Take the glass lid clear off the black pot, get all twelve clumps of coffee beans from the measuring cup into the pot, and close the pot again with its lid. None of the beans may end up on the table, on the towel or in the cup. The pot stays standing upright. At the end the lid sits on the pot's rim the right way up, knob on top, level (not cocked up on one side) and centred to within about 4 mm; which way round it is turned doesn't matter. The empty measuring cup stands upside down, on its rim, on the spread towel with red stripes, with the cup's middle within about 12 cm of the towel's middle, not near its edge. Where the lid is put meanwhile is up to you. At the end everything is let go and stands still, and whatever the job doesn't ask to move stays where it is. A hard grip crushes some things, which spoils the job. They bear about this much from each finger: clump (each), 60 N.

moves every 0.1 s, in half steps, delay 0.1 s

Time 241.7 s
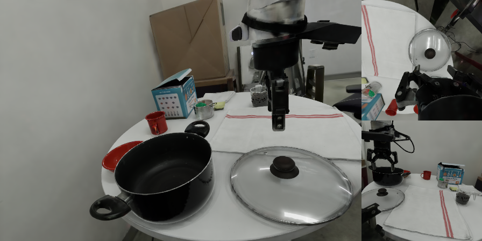C523 R541552342500600501468500405089e596394307

R502494496
R498494500
R498494502
R496494502
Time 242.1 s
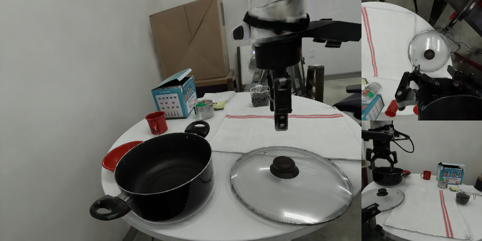C523 R542551342500600499468500405089e597394306

R496496502
hold
hold
hold
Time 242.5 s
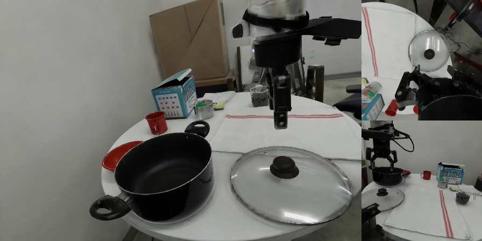C523 R542551342500600500468500405089e597394306

hold
R500502502e498502502
R504504506e498502506
R509508511496502498500e495504510
R515512519494504498500e495506514
R522516525490506497500e493510520
R528522532488508497500e490512527
R534528534486508497500e488516535
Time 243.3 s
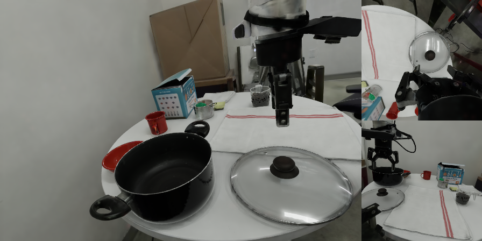C523 R545551344501600496465496406089e597394307

R538534536482510497500e483520541
R540538539480510499500e483524547
R540542539478512503500e481528553
R540544539476512504500e480530557
